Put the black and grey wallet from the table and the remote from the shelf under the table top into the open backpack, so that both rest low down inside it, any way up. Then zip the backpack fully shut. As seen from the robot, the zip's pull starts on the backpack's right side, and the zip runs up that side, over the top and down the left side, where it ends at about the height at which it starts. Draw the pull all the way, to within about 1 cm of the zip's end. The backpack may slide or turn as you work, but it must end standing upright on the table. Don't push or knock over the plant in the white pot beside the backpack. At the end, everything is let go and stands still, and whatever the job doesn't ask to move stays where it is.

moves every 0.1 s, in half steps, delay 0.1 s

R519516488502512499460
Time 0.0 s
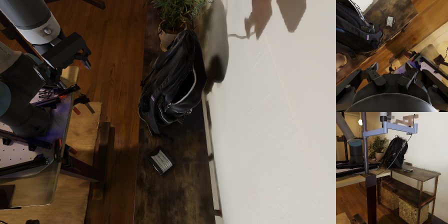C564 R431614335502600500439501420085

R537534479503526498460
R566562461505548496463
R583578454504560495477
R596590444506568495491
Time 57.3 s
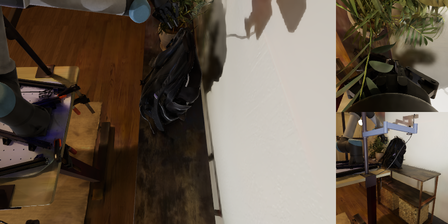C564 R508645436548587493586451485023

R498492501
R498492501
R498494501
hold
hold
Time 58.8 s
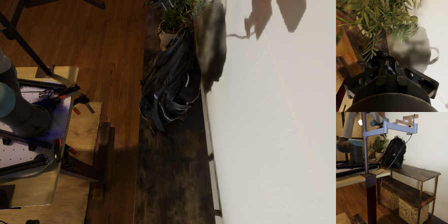C564 R501617433549587493586451485023

R497464492
R502484496
R503498498
hold
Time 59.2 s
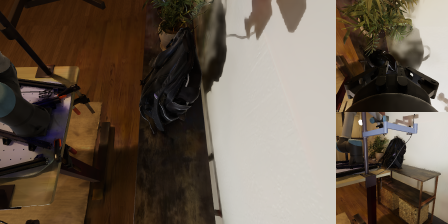C564 R500610431549587493586451485023

hold
hold
hold
hold
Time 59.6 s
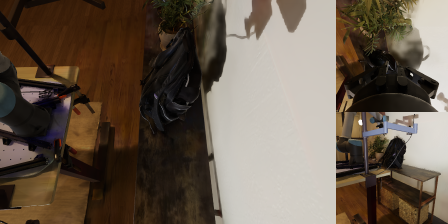C564 R500610431549587493586451485023

hold
hold
hold
hold
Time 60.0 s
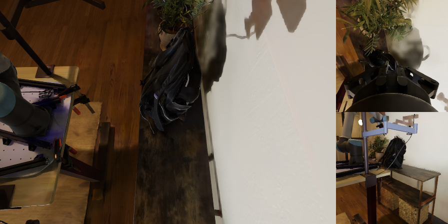C564 R500610431549587493586451485023

hold
hold
hold
hold
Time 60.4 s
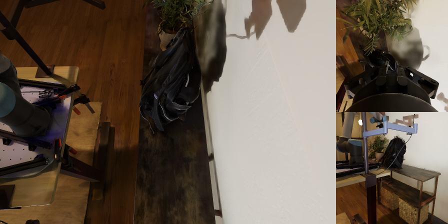C564 R500610431549587493586451485023

done
